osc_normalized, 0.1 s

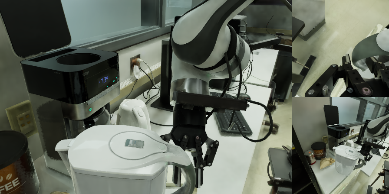R 444 166 293, -16 66 -73, 90 40 17, 37. Camera 407 512 654, 31 -84 -44, -94 -35 0

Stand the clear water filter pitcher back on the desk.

[0.001, -0.002, -0.003, 0.000, 0.000, 0.000, 0.15]
